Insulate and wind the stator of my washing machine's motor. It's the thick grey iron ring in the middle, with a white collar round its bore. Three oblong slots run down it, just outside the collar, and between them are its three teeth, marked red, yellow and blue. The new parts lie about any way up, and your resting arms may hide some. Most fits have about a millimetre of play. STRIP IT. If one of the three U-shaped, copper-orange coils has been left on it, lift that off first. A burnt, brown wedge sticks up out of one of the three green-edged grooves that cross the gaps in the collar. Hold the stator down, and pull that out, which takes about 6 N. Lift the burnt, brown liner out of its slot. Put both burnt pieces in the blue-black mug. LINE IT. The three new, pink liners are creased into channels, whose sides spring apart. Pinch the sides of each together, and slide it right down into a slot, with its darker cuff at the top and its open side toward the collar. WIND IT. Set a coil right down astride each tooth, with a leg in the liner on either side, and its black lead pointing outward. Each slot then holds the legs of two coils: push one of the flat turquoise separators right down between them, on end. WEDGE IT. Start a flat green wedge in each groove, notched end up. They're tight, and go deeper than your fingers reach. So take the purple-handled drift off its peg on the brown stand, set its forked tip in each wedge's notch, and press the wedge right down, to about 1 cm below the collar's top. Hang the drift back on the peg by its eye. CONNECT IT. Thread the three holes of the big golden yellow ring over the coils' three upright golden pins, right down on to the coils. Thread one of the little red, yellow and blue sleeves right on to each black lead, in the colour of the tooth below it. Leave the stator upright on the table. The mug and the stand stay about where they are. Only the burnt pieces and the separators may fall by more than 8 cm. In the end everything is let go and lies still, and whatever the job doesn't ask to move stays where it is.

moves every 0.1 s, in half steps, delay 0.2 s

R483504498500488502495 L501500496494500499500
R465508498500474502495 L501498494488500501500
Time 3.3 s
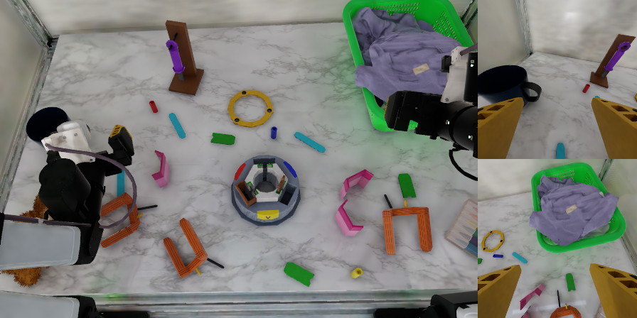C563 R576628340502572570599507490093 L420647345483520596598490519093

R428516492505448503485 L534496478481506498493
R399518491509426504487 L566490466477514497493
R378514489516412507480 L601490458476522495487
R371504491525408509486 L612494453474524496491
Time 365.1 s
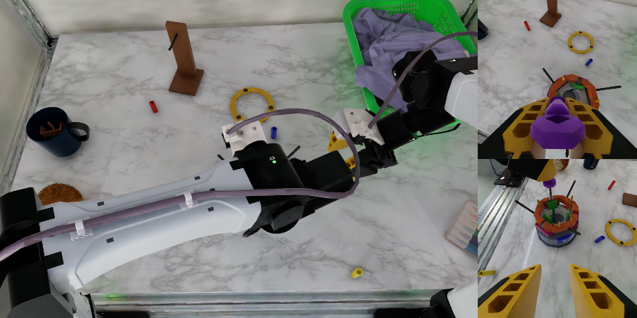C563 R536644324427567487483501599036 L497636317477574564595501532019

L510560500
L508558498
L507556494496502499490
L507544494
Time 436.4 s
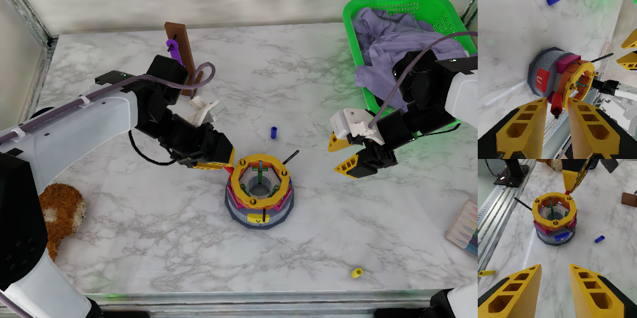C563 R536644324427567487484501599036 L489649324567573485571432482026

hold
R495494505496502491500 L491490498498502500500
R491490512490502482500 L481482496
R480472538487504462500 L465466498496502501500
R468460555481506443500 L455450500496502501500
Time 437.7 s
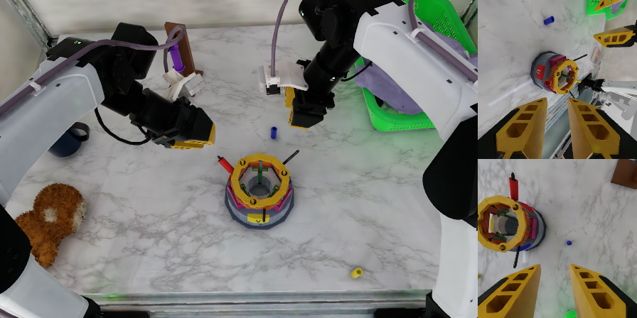C563 R516645349466594492494506600040 L482633327567573490571432480026

R488576544513512487500 L501516496492504502500
R500570527508510490500 L501516498492504502500
R502556518504506491500 L501514498494504501500
R501546514504504493500 L502512500
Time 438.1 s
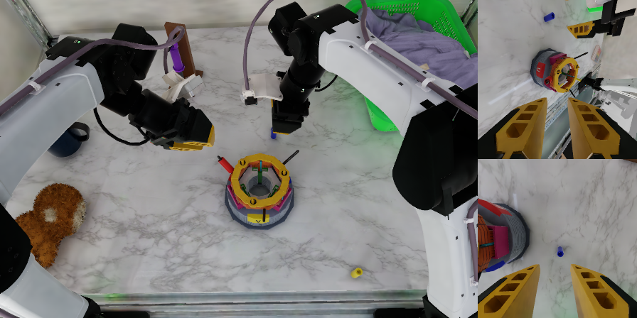C563 R513655353472596498499502600040 L482633326567573488571432481026

R498532517505502495500 L501504498
R499528515505502495500
R499526513505502495500
R501526512504502493500
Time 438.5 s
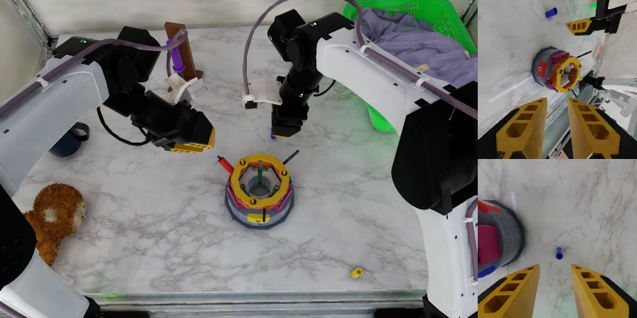C563 R513658353472596498500503600040 L482635326566574486571432481026

R500524508503502493500
R499518504
R500510502
hold
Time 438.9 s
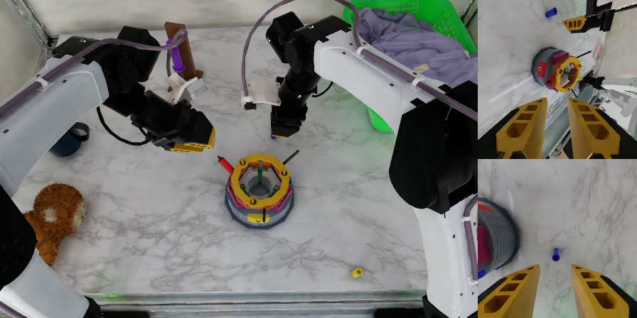C563 R513661355475597499501501600041 L482635326566574486571432481026

hold
hold
hold
R496508501500500502500
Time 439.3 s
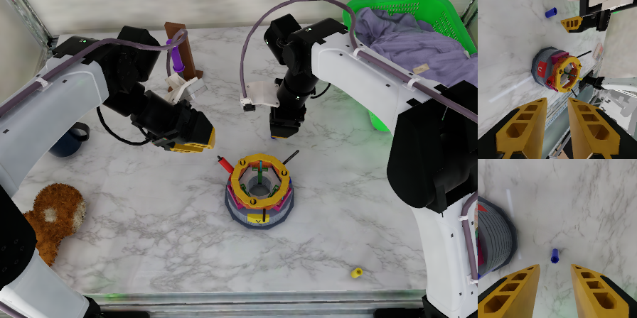C563 R513661355475597500501500600041 L482635326566574486571432481026

R491518504
R491526504
R489532505
R494534499
R495532497
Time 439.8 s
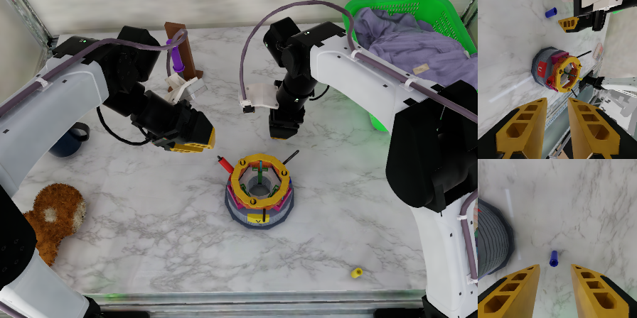C563 R513664355475597500502500600041 L482635326566574486571432481026

R496520499
R493508504
R491498506
R493498504
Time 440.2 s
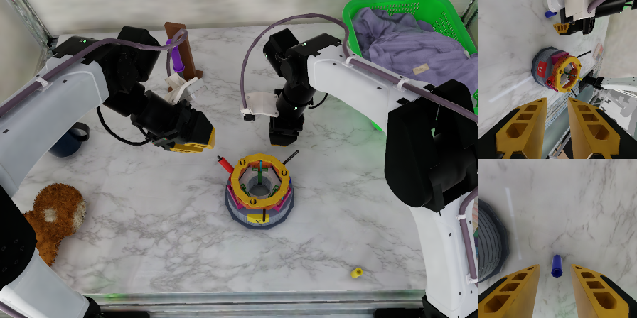C563 R513669354476597499502501600041 L482635326566574486571432481026

R494498501
R494498501
R496498499
R496498499
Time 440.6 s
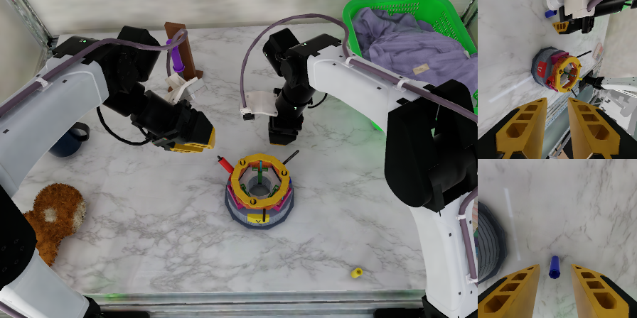C563 R513669355475597500502500600041 L482635326566574486571432481026

hold
R498498500498498500460
R498498500498500500460
R498498500498500500484
R497498503500500502488
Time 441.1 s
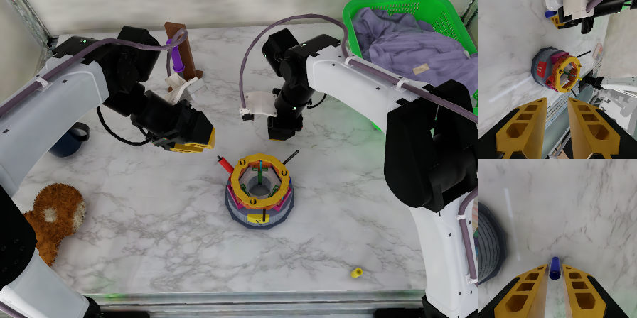C563 R512669355475597500501500600013 L482635326566574486571432481026

R497498503500500500488
R499498502500500500488
hold
hold
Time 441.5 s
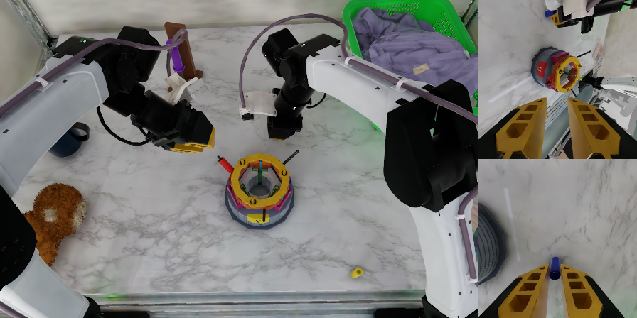C563 R512669355475597501501500600013 L482635326566574486571432481026

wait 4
R503482493496500499490
R506468488
R509440475484510512490
R513420458471520527490
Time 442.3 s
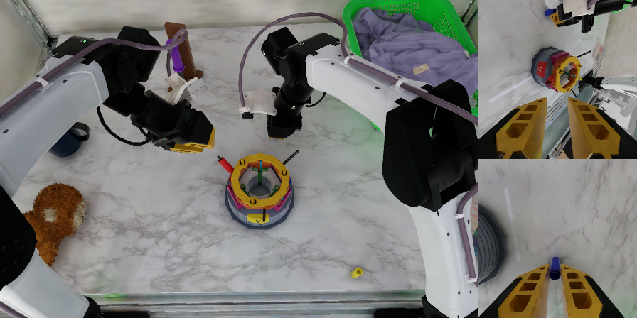C563 R512668356475597500501500600013 L482635326566574486571432481026

R526396445458534547490
R537370440452546560490
R553354436449554565490
R553358428448554568490
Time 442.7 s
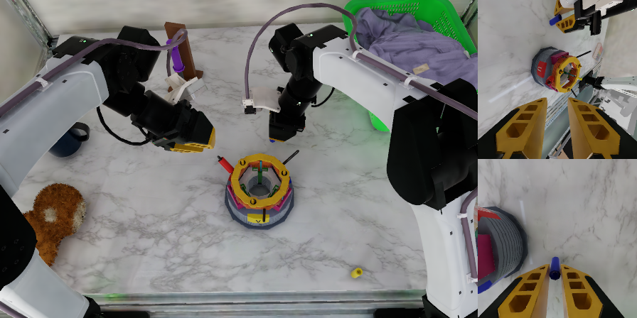C563 R514661349460591487512520597013 L482635326566574486571432481026

R552374424449552563490
R556390421450552559490
R541416437464542547490
R524436451478532538490
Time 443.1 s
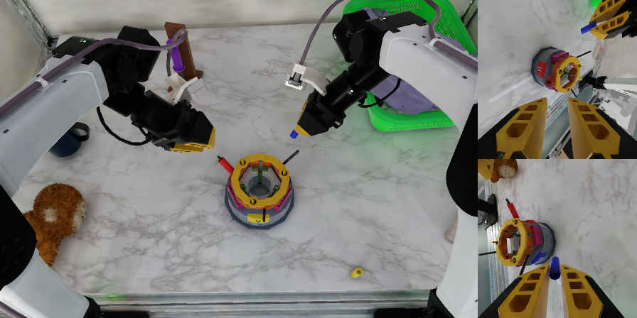C563 R525646340433572482530549582013 L482635326566574486571432481026

R495462462490516527490
R478480468498506519490
R481482482505502513490
R487478487509502510490
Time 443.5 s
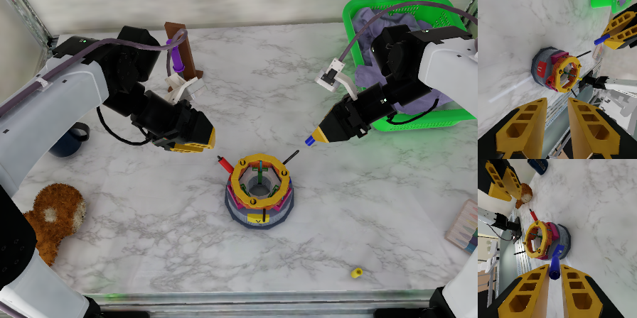C563 R529642334422561483535563569013 L482635326566574486571432481026

R492470494511502510490
R496470493511502510490
R496470493511500510490
R496472493510500508490
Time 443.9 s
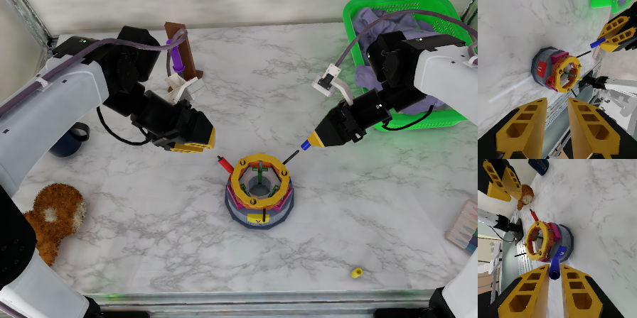C563 R527643333422560483535564569013 L482635326566574486571432481026

R497474495510500508490
R500482498507500504490
R500494498
hold
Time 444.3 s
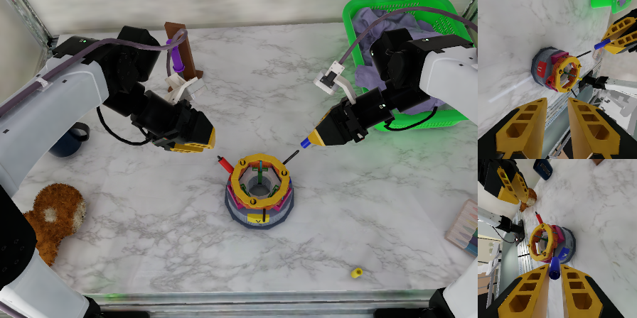C563 R527640333420558486533562571013 L482635326566574486571432481026

R502504500
hold
hold
hold
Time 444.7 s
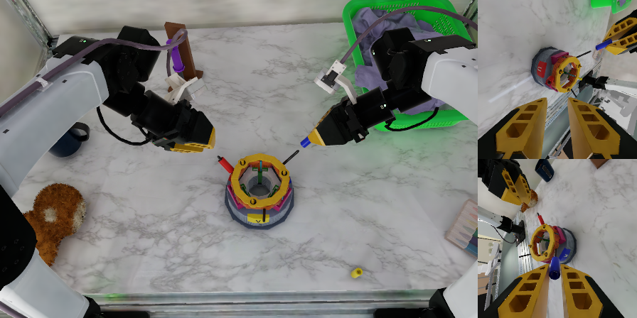C563 R527639333419558486532562572013 L482635326566574486571432481026

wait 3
R500506498498498500490
R497508497
R497510495496498499490
R494512493
R495510495
R495510495
R495508497
R495508497
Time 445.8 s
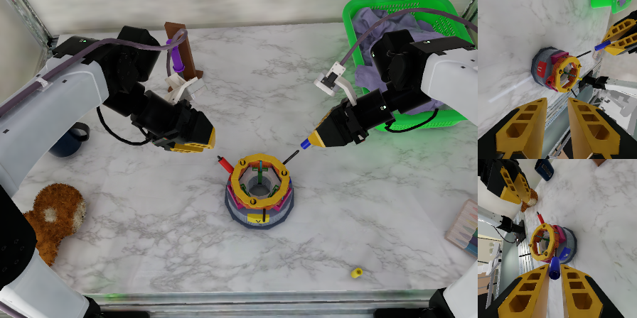C563 R527640332420558486532562571013 L482635326566574486571432481026

R495508497
R495506497
R496506499
R498506499
R498506500
R500506500
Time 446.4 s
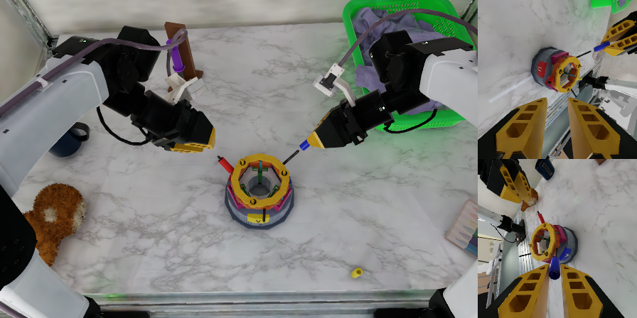C563 R526640331420558485532562571013 L482635326566574486571432481026

R500506500
R500506500
R500504500
R500504500
R500506500
R500504500
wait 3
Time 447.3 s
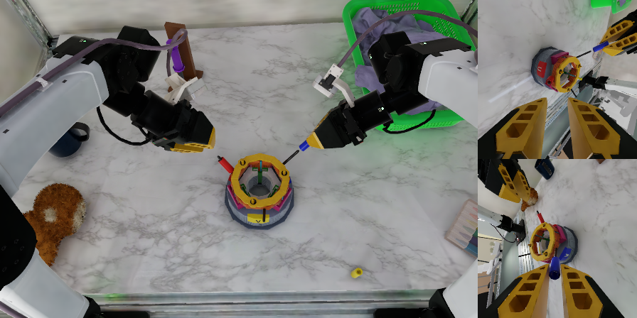C563 R526641332420558485532563571013 L482635326566574486571432481026

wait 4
R496504499498498500490
R491508498498496500490
R487510497
R485508497500494500490
R490502500
R494502501
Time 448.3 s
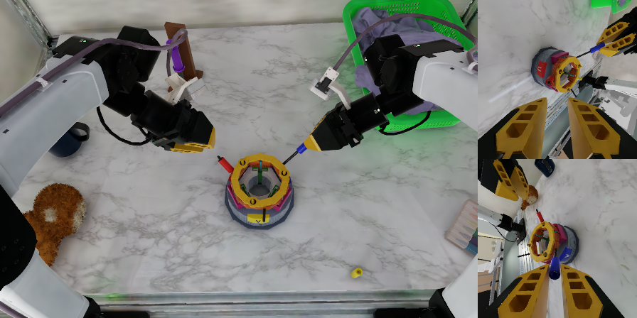C563 R524642331420558482530564571013 L482635326566574486571432481026

R499498504
R499494506
R501494504
R499494506
